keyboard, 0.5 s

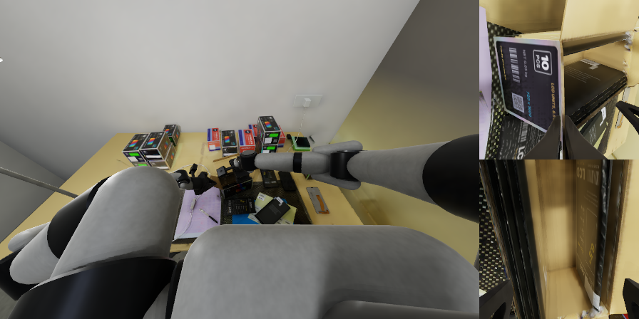R -6 569 438, -9 97 24, -36 -25 90, 76. L -127 576 386, 64 64 43, 60 -76 23, 3. Base. Camera 702, 0 72 69, 100 0 0

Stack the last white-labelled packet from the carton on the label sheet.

R> a8 f3 w31 i4 q2 j2 x61 L> x2
